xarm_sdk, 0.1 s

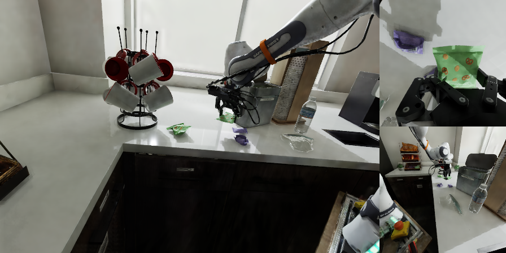R 599 -100 64, 1 -17 -99, 100 8 -1, 79. Camera 164 656 389, 61 -68 -41, -70 -70 11
arm.set_servo_cartesian([599.3, -100.1, 64.4, -179.7, 9.8, 94.6])
arm.set_gripper_position(759)

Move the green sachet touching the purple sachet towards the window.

arm.set_servo_cartesian([602.4, -101.0, 63.7, -179.7, 9.8, 94.9])
arm.set_gripper_position(374)
